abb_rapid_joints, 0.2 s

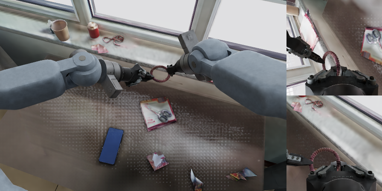R joints -112 -79 70 83 135 -30 -2, 618 53 249, 37 38 -85, 71 -71 0, 9. L joints 136 27 -101 -109 -3 0 31, 565 110 247, 54 -55 -64, -45 45 -77, 10. Camera 123 1 916, 46 15 -87, 31 -95 0
T_ROB_R: MoveAbsJ [-112.2,-78.8,70.4,83.1,134.8,-29.5,-1.7], vmax, fine, tool0;
T_ROB_R: g_MoveTo 9.3;
T_ROB_L: MoveAbsJ [135.7,26.8,-100.9,-108.9,-3.3,-0.3,31.0], vmax, fine, tool0;
T_ROB_L: g_MoveTo 10.1;

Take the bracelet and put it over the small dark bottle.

T_ROB_R: MoveAbsJ [-112.1,-79.0,70.4,83.0,134.8,-29.9,-1.5], vmax, fine, tool0;
T_ROB_R: g_MoveTo 29.8;
T_ROB_L: MoveAbsJ [135.7,26.7,-100.8,-108.9,-3.2,-0.3,30.9], vmax, fine, tool0;
T_ROB_L: g_MoveTo 0.0;
